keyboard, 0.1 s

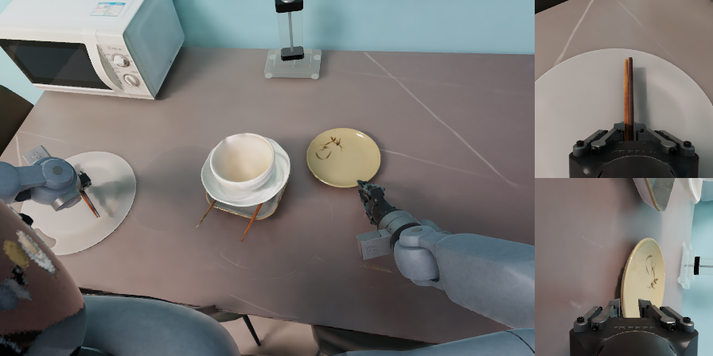R 142 815 482, -21 53 82, -14 -85 51, 25. L -617 826 531, -37 82 44, 76 0 65, 13. Camera 858, -9 84 54, 99 11 0

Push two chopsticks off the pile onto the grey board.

L> f3 s1 x13
